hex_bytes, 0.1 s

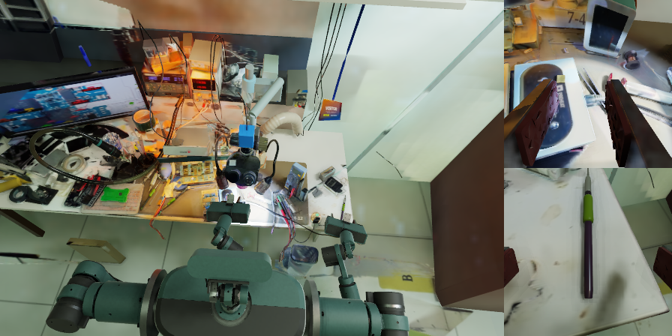R 409 1219 518, 22 68 70, 96 0 -29, 86. L -48 1142 569, 16 58 80, 99 -12 -12, 28. Camera 1261, 2 85 53, 100 -2 0

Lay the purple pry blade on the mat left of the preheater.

7F080280E800800800750800800800800800800AEA
